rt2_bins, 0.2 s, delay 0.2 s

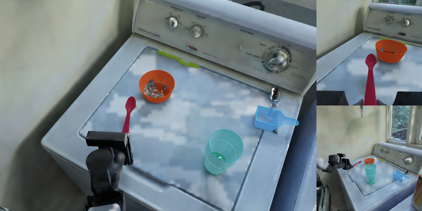R 391 266 41, 88 40 -24, 43 -90 6, 21. Camera 146 -3 756, 47 28 -84, 51 -86 -1

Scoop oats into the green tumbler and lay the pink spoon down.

0 128 128 124 128 128 128 255
